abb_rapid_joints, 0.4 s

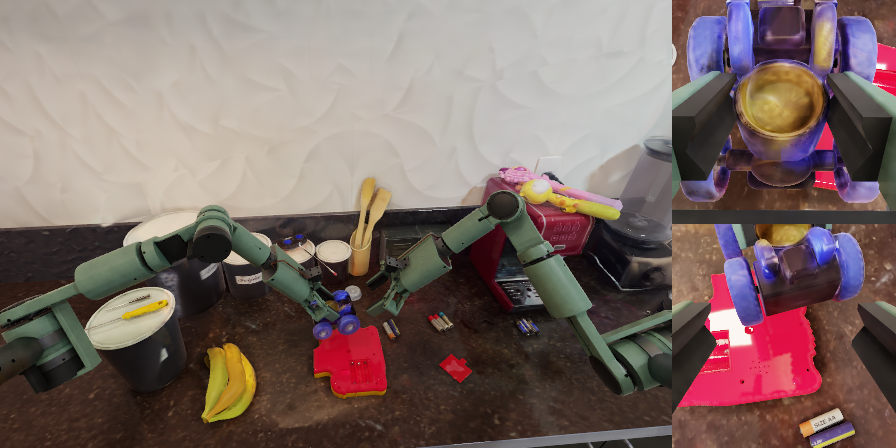R joints 147 -75 -98 -75 67 98 -45, 619 -80 169, 7 67 -74, 100 -8 2, 65. L joints 26 77 -37 -85 -67 67 6, 624 13 140, 14 -60 -79, -98 -21 -1, 43. Torso joints 643. Base. Camera 98 -2 690, 85 0 -53, -1 -100 -1
T_ROB_R: MoveAbsJ [146.7,-75.4,-97.9,-74.8,67.1,97.8,-45.4], vmax, fine, tool0;
T_ROB_R: g_MoveTo 65.5;
T_ROB_L: MoveAbsJ [25.8,76.8,-37.2,-85.2,-66.6,67.4,6.4], vmax, fine, tool0;
T_ROB_L: g_MoveTo 43.2;
Set_torso [642.9];
Set_base [0.0,0.0,0.0];

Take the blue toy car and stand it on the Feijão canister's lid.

T_ROB_R: MoveAbsJ [139.4,-74.8,-93.6,-73.0,63.5,82.4,-46.7], vmax, fine, tool0;
T_ROB_R: g_MoveTo 65.8;
T_ROB_L: MoveAbsJ [24.5,73.3,-37.7,-91.3,-51.2,75.0,-22.8], vmax, fine, tool0;
T_ROB_L: g_MoveTo 0.0;
